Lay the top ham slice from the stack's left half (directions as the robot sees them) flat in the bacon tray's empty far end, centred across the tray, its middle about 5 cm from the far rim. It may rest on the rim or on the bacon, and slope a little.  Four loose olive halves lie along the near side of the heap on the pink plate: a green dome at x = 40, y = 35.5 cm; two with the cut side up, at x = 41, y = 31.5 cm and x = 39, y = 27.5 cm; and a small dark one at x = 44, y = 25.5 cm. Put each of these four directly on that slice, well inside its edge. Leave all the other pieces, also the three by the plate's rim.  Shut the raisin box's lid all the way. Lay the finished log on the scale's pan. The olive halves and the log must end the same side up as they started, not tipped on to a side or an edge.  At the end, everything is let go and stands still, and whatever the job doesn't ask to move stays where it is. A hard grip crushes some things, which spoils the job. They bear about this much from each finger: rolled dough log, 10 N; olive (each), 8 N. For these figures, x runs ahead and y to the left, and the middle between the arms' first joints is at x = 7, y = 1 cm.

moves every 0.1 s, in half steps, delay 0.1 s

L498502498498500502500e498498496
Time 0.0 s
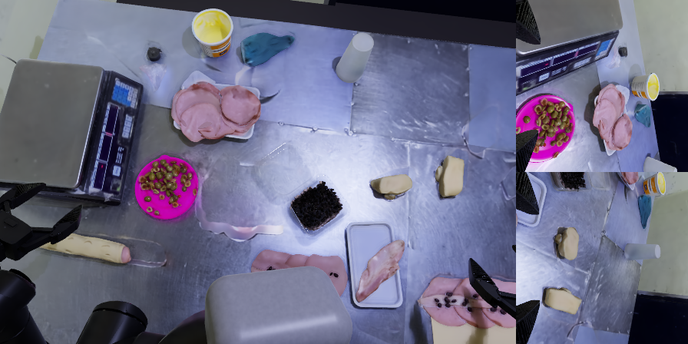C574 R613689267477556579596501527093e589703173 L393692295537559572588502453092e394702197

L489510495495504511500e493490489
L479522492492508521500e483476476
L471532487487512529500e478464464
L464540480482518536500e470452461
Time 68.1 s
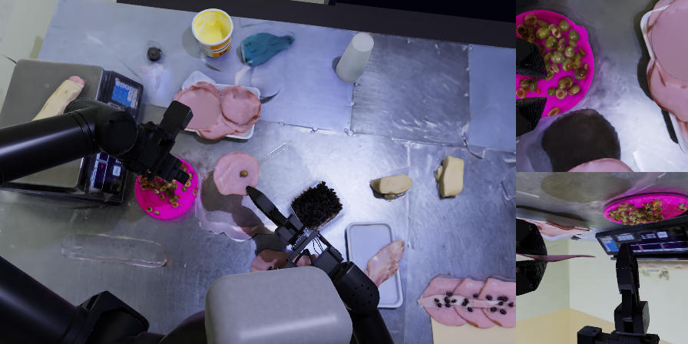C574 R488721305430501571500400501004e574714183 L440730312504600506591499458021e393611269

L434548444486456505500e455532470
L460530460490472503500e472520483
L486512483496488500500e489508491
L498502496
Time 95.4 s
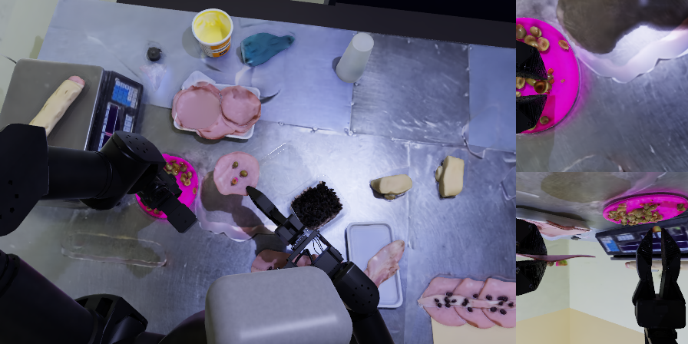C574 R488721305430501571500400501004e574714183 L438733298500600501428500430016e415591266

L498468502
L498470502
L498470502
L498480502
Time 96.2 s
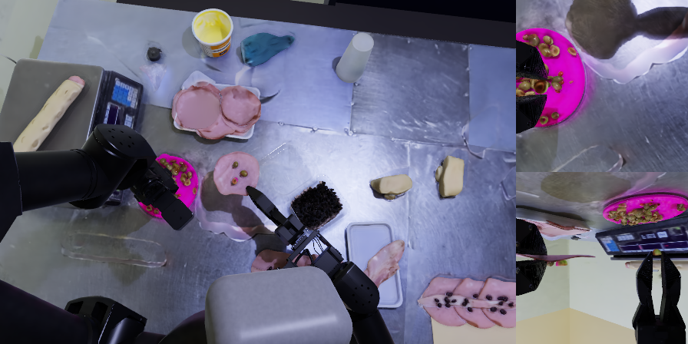C574 R488721305430501571500400501004e574714183 L438723298500600501428500430016e414585258

L498468502
L498470502
L498478504
L498490504
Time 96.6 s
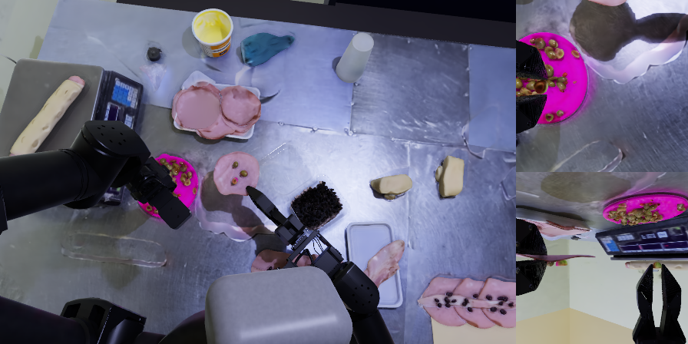C574 R488721305430501571500400501004e574714183 L439717298500600501428500430016e413582253

L498498502
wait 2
L507498513500502502500e505502508
L536494541500508504500e527506527
L581492566502516504500e554512553
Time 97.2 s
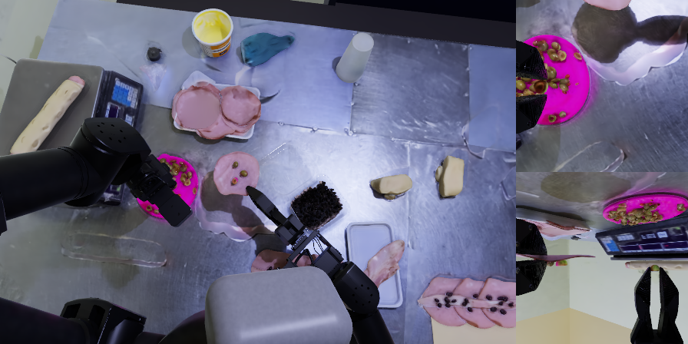C574 R488721305430501571500400501004e574714183 L440716300499600501428500431016e415583254

L628494571502522502500e571520567
L659498556500522498500e573528569
L658500532497520494500e564532560
L616502512497514494500e544524538
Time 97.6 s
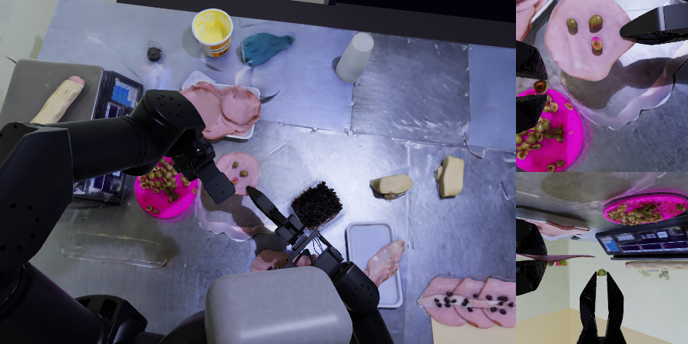C574 R488721305430501571500400501004e574714183 L464714312498600501420500440016e426586265

L553502503500508498500e520512518
L512502499
hold
hold
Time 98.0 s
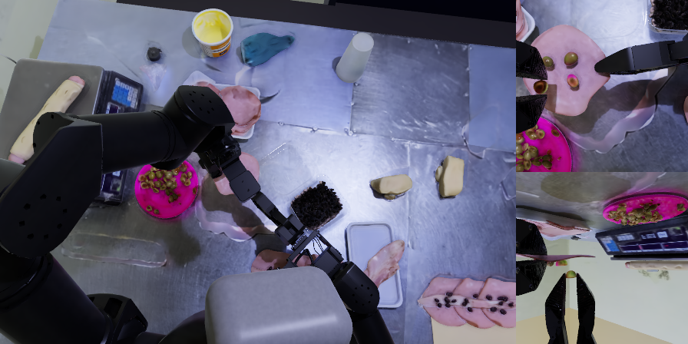C574 R488721305430501571500400501004e574714183 L475715313500600501417501444016e431589269

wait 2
L502514500
L500526500
L500528500e478526524
L500518500e470526521
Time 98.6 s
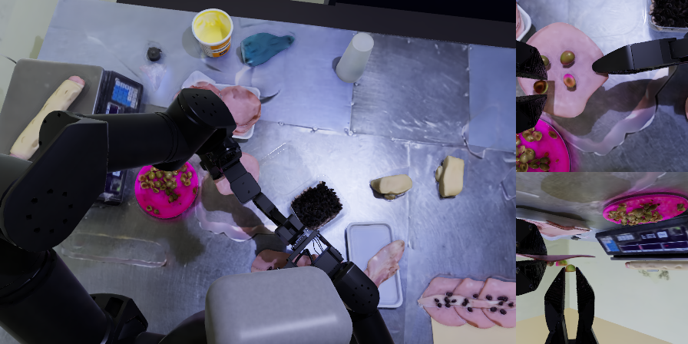C574 R488721305430501571500400501004e574714183 L474718313499600501417500444016e431590271

L506510495
L504504498498500498508
L500502500500500500508
L500500500500500500507
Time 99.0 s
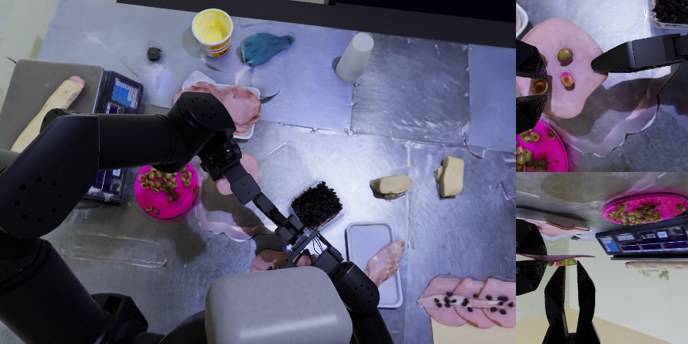C574 R488721305430501571500400501004e574714183 L475720313500600501417500444019e428593273

hold
hold
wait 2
L502486500
L502474502
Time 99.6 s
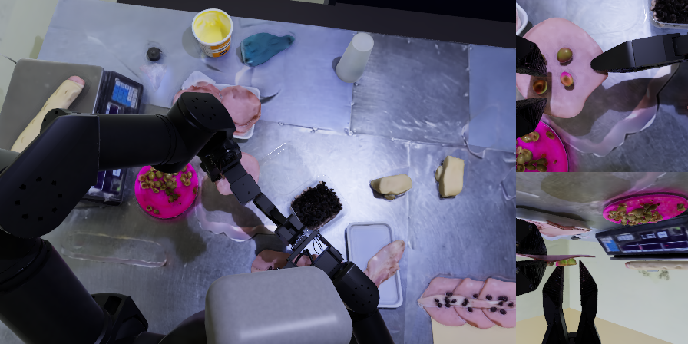C574 R488721305430501571500400501004e574714183 L474719313499600500417500444023e428593273

L502468502e471498491
L500472502e469500493
L504472500
L502470502
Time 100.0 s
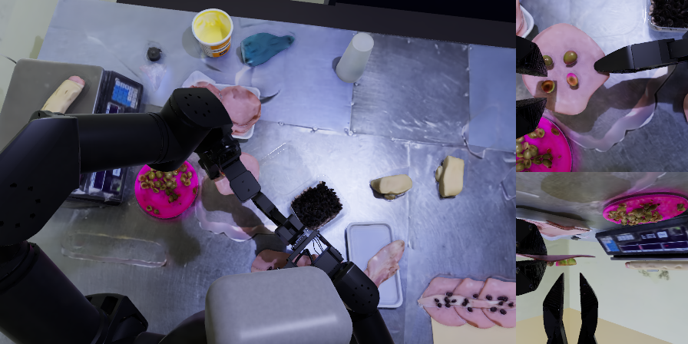C574 R488721305430501571500400501004e574714183 L474714313499600500417500444023e424592271

L502468502
L502468502
L502468502
L502468502
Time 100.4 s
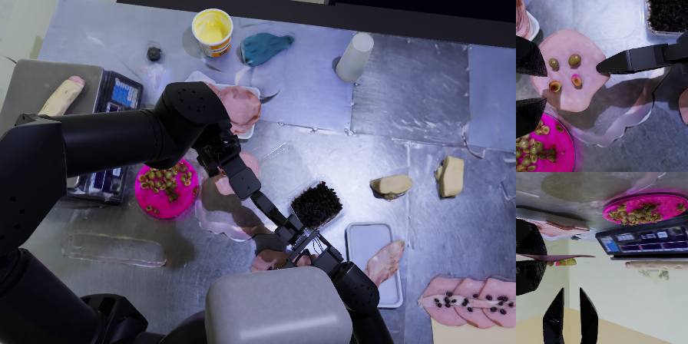C574 R488721305430501571500400501004e574714183 L474708313499600500417500444023e422590269

L502468502e483496488
L502470502e483496490
L502482502
L500492502
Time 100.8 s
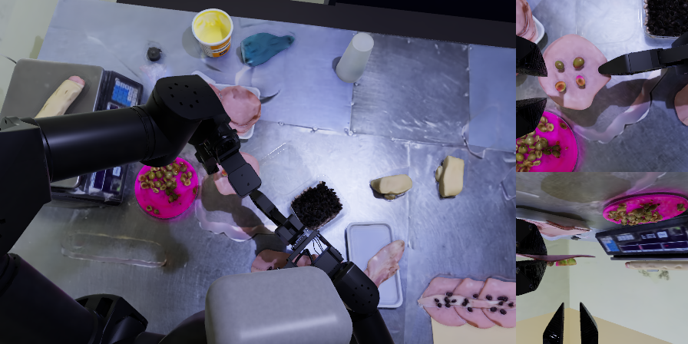C574 R488721305430501571500400501004e574714183 L475703313499600500417500444023e420589267

hold
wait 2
R508500499500502502497e497498494
R526498499498506504498e496496480
R554496498497512506498e492490463
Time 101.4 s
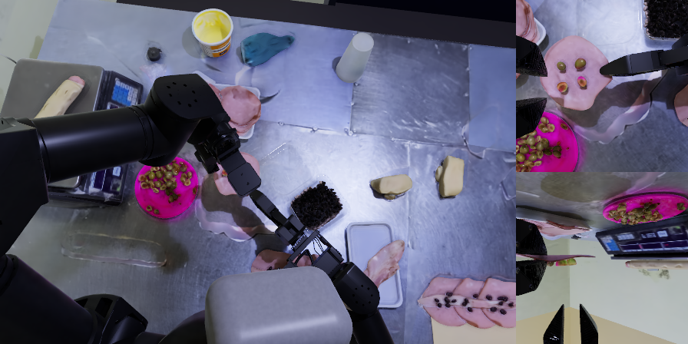C574 R489721304430500572501400501004e574713181 L475702313500600501417500444023e420589266

R582494496495518511498e490482445
R605500489493524511498e487474431
R627504479493526509498e486464419
R643504465491528507498e485452411
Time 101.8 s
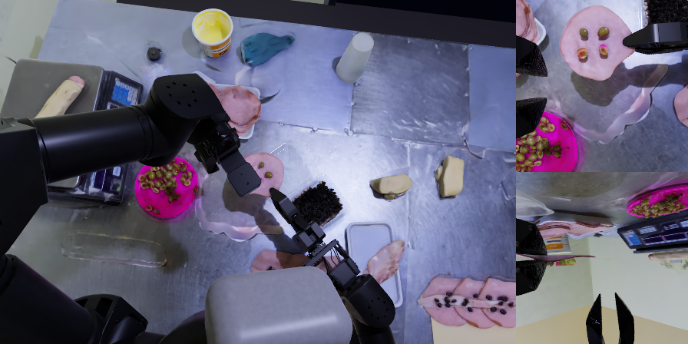C574 R506720303440498580508400504004e572709171 L475702313500600501417500444023e420589266

R656506454490532503498e484440405
R656504438492530499498e484428403
R651500424491526493498e484418407
R644494417489524489498e485408413
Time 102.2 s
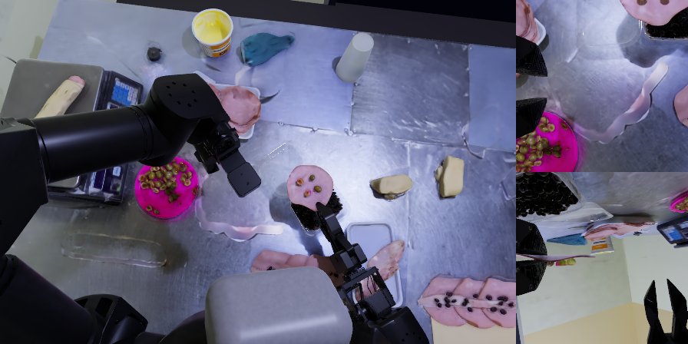C574 R535719293457502590511401507004e569697153 L475702313500600501417500444023e420589266

R628486415489522487498e484402423
R608482417490516485498e485402433
R586478421490510483498e489406447
R570476433490508483497e490412457
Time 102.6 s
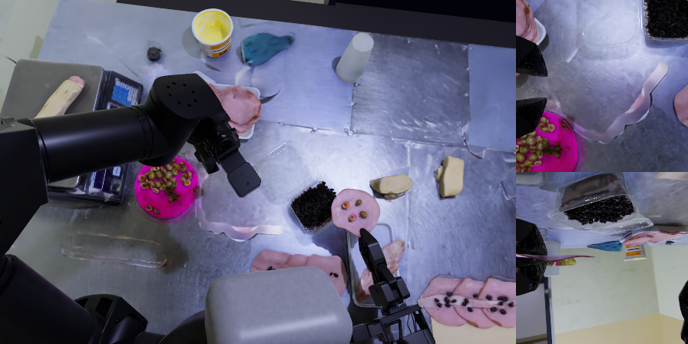C574 R559716276469511594504401512004e567679139 L475702313500600501417500444023e420589266

R551478445491504487498e491424469
R532482459493502491498e494442479
R520490476495502492498e495464488
R507496489e497484494
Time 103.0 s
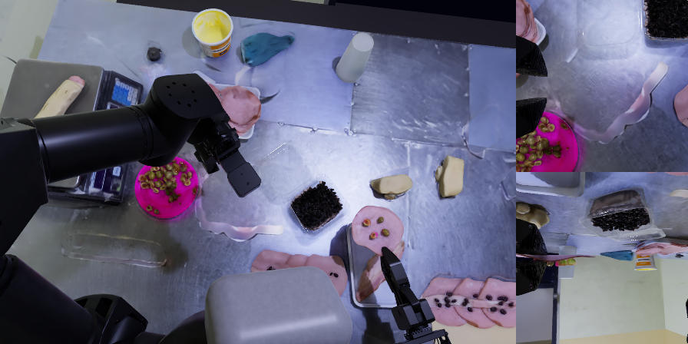C574 R568712267473518595497402518004e565666133 L475702313500600501417500444023e420589266

R504498498
hold
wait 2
R512524499e500514504
R527580493500504498498e501542514
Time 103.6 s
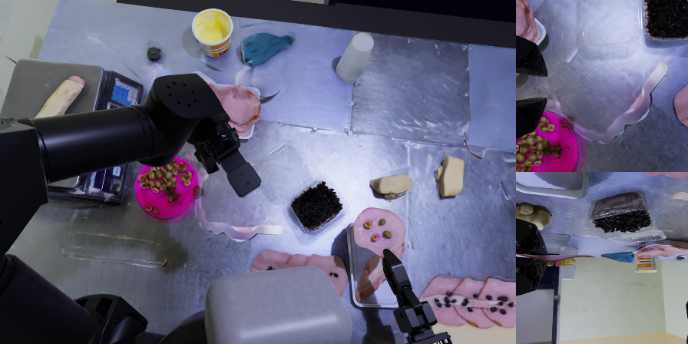C574 R568712266473519594496402518004e565665133 L475702313500600501417500444023e420589266

R529626487500506500498e502562522
R511612489e502552520
R500554496e501526512
R496512502
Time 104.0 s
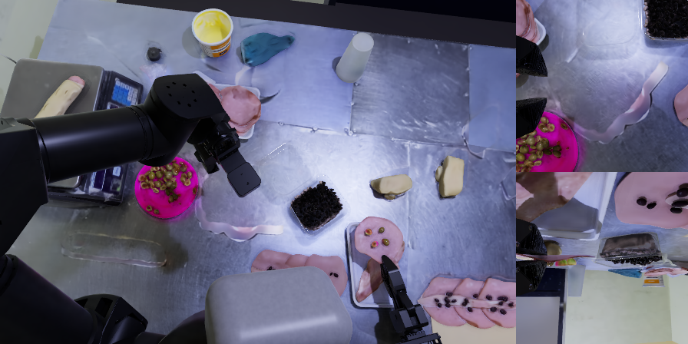C574 R573731264476519595495402519004e565673136 L475702313500600501417500444023e420589266

R496500502
R496502500
R496502500
R496502500
R496500500
hold
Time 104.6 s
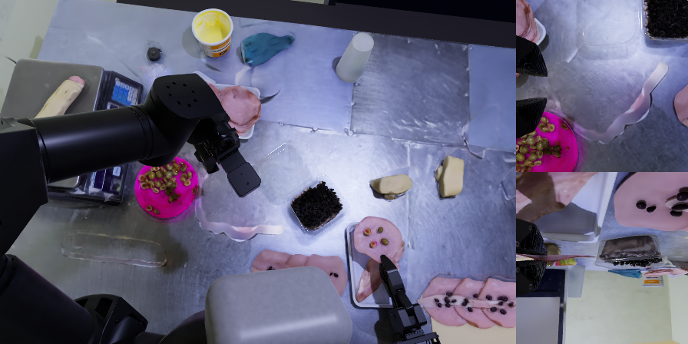C574 R573732264476519595496402518004e566675136 L475702313500600501417500444023e420589266

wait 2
R498512502494500499498
R498526502488500497497
R500526504488500497498e530486501
R500514504477500494516e538466496
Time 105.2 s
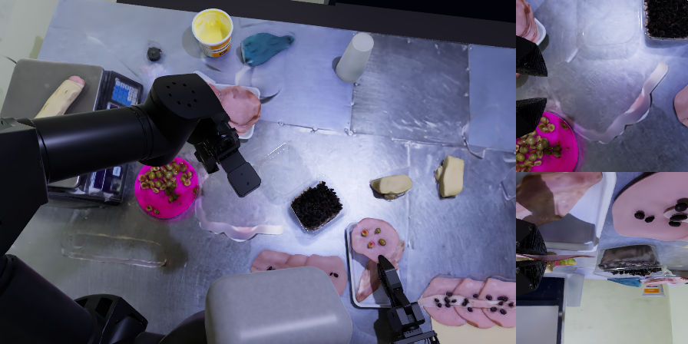C574 R573735264476524594494403524004e567674136 L475702313500600501417500444023e420589266

R494510499465498492516
R497504494463498490518
R505504491465500490510
R507494485477500492506e523458494
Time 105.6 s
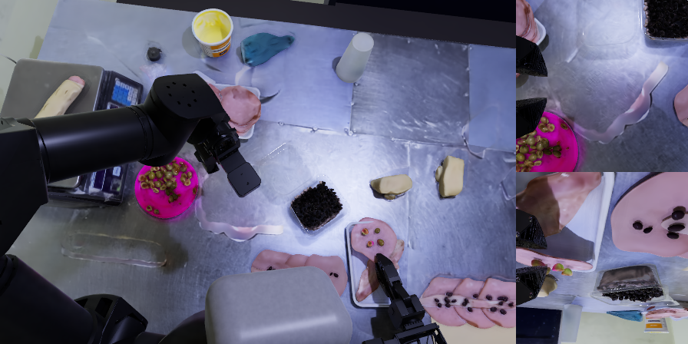C574 R572739264478548585489412547020e572668135 L475702313500600501417500444023e420589266

R508482479491500495500e515452490
R509486473494500497500
R511484473
R513484473494500499500
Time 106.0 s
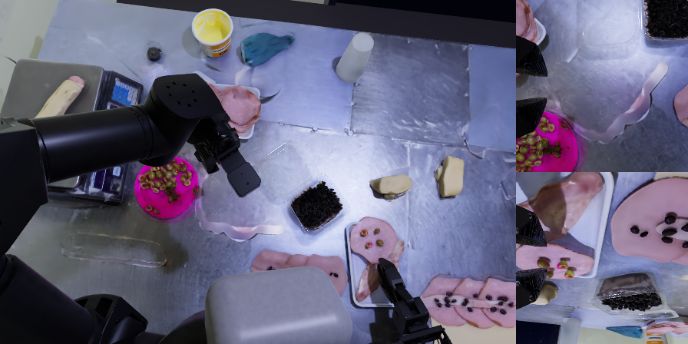C574 R573736260479555581487416553024e575660134 L475702313500600501417500444023e420589266

R514486476494500497500
R511480485
R507474489500502500500
R507472489e504458496
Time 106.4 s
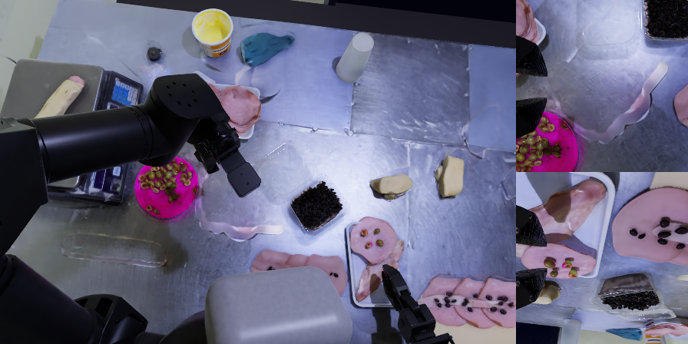C574 R574733256479557580487418555024e573654132 L475702313500600501417500444023e420589266

R509472489502500498500e506454497
R505472489
R507472489502500500500
R507470491
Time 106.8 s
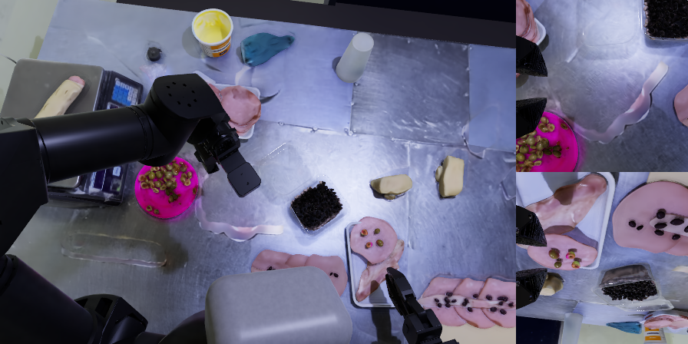C574 R574727254479555580487417554024e573646132 L475702313500600501417500444023e420589266

R509472489
R505480493e502464502
R508492497e508474503
R502500498
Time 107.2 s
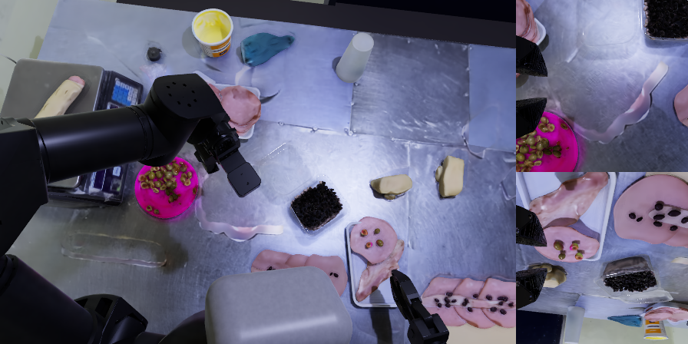C574 R575722253479555581488416553024e572641131 L475702313500600501417500444023e420589266

hold
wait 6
L506508497498500496500e496504504
L521526488493500487500e491516515
L540550476485498475500e483534532
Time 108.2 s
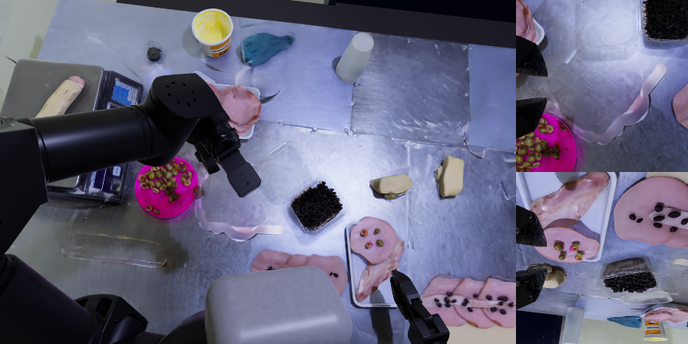C574 R575722253479555581487417554024e573640132 L476703313502600500417502444023e419590267

L556568460478496464500e474554545
L571578449473492452500e467572552
L580578442468484445500e461588554
L580570440464476441500e457602551
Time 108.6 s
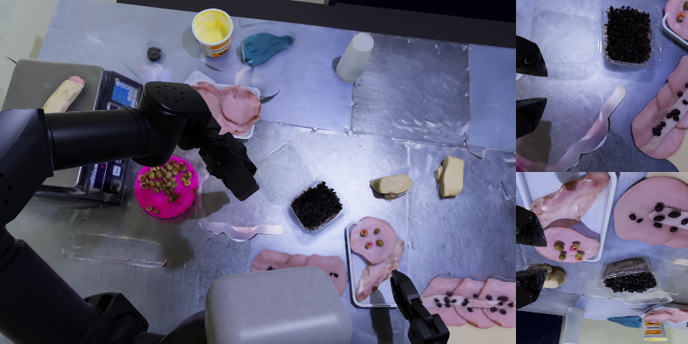C574 R575722253479555581487417554024e573640131 L490715305532594486422518440023e413601275

L577560446461468438500e452614543
L562550459462458440500e449620531
L544544475460448444500e447622517
L519542492463440450500e448618503
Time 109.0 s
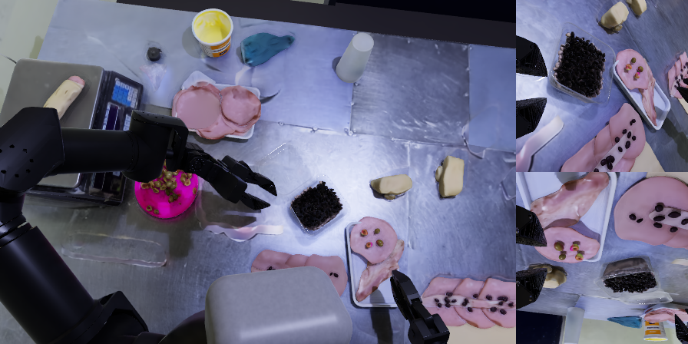C574 R575722253479555581487417554024e573640131 L506724297574564480452530417023e404623282

L493544511463436457500e449612491
L468550517464436465500e452604479
L448556523469436473500e457590472
L436558521474442481500e463574470
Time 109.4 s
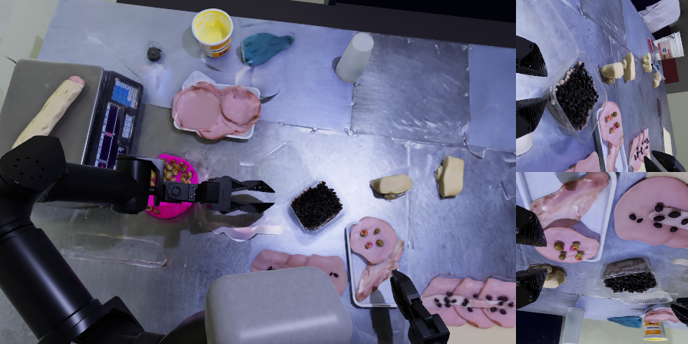C574 R575722253479555581487417554024e573640131 L504731301593536508502516401023e394643281

L433554515479452488500e469558469
L444544508483464494500e475540474
L464530502490478497500e486524483
L486514499496492498500e495510494
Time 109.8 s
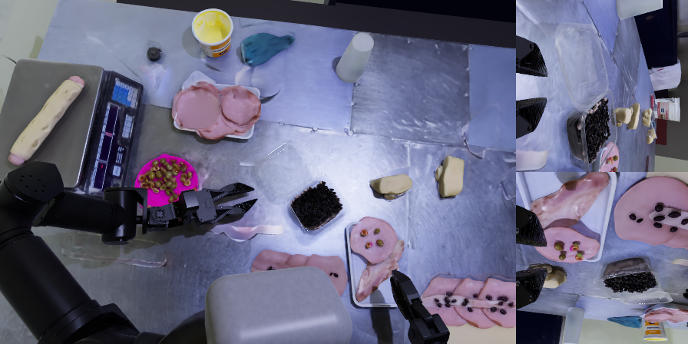C574 R575722253479555581487417554024e573640131 L493740304589531532533502406023e388654275

L498504498
hold
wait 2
L509506505
L519510512
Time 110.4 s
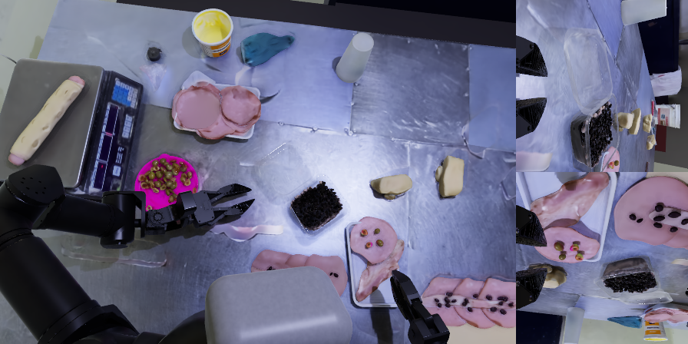C574 R575722253479555581487417554024e573640131 L492741305589531534536501407023e388655275

L526510515
L526508515
L524510516
L524510516
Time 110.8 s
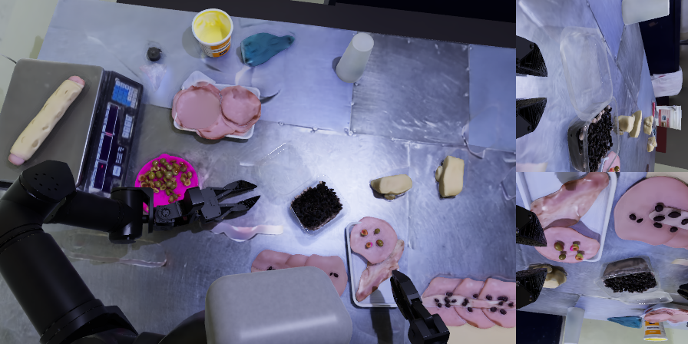C574 R575722253479555581487417554024e573640131 L496743308589531534536500407023e392657278

L524510516
L526510515
L517506508
L515494507
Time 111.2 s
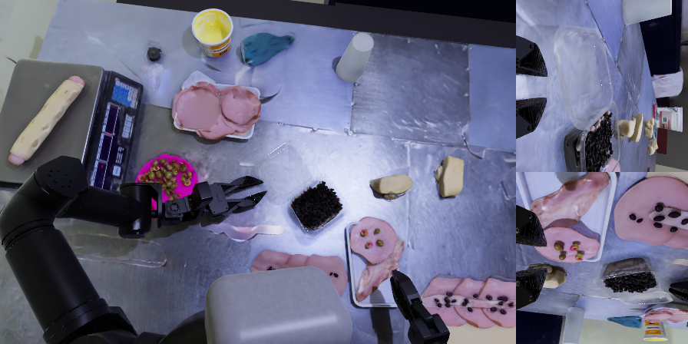C574 R575722253479555581487417554024e573640131 L500745311589531534536501407023e396659280

L515486513
L522478516
L522476516
L522478516
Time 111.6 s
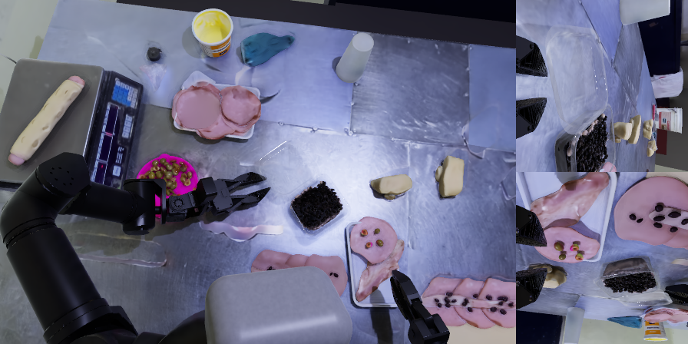C574 R575722253479555581487417554024e573640131 L503743313589531534536500407023e397658282

L520478516
L517480512
L513476505
L508470501
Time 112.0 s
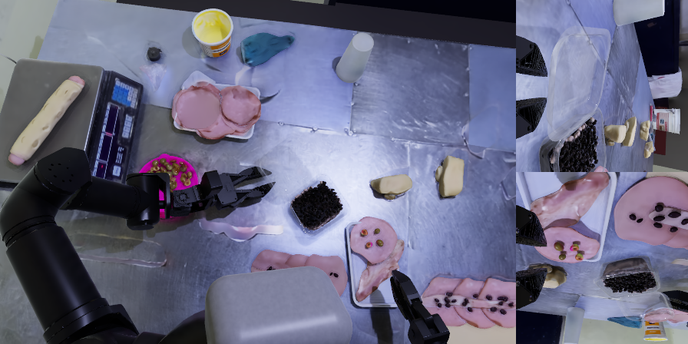C574 R575722253479555581487417554024e573640131 L506739316589531534536500407023e398655283

L506466499
L504468500
L504470500
L502468500
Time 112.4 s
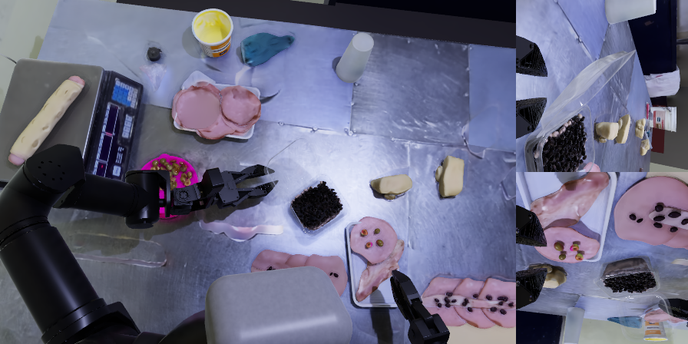C574 R575722253479555581487417554024e573640131 L507733316589531534535500406023e397651282

L502468500
L502468500
L502480502
L506484495
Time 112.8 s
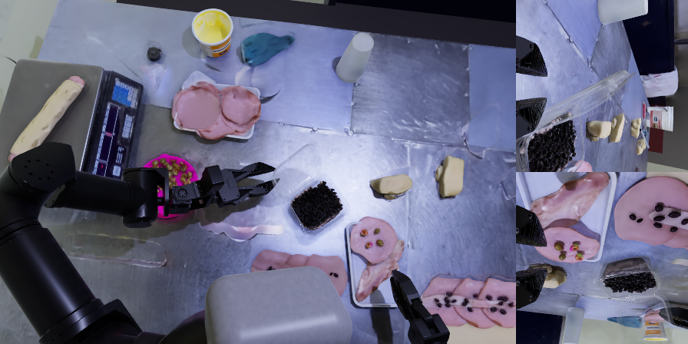C574 R575722253479555581487417554024e573640131 L508727315589531534535500406023e395647282

L509482487
L512476483
L512476483
L510478483
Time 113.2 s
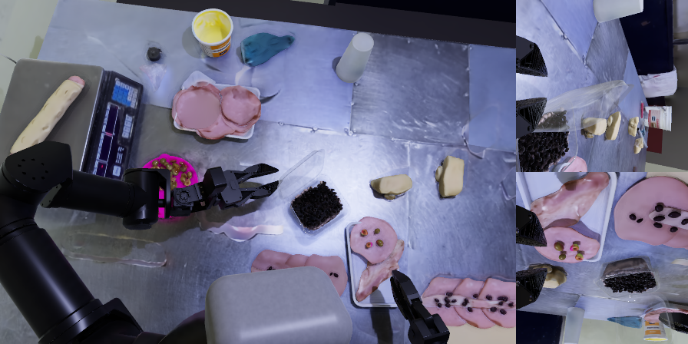C574 R575722253479555581487417554024e573640131 L510724313589531534536500407023e395644281

L511476485
L513476485
L513476485
L514484480
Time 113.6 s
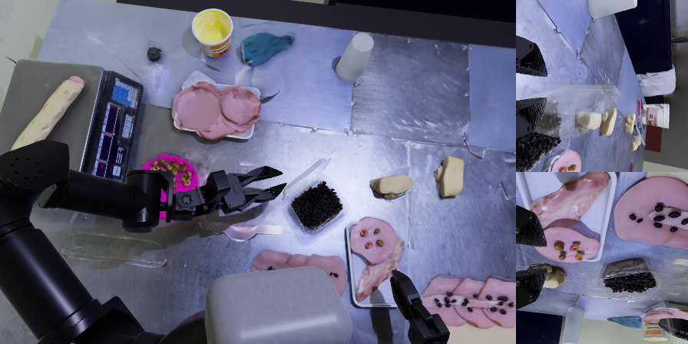C574 R575722253479555581487417554024e573640131 L512719310589531534535500407023e395642281

L516490478
L519494474
L521494472
L521496472
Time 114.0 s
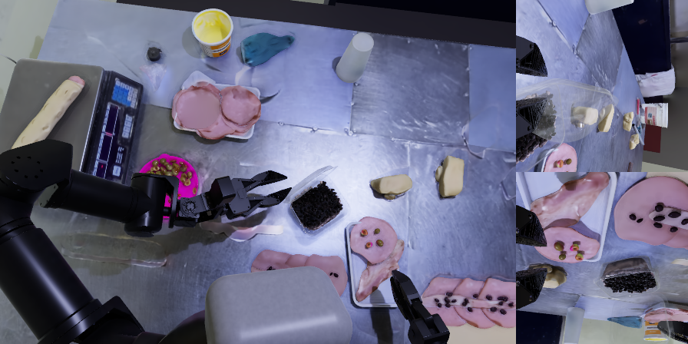C574 R575722253479555581487417554024e573640131 L515717306589531535536501407023e396641282

L519496472
L519494472
L519494472
L521502472
